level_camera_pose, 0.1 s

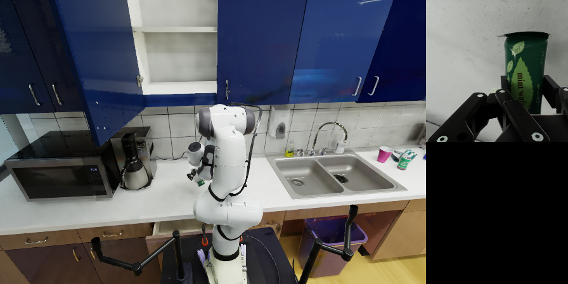R -99 826 1035, -1 92 39, -85 20 -49, 42. Camera 1120, 0 47 88, 100 0 0
R475707509499592539415520451042

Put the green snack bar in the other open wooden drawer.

R465705499496590542428527436003
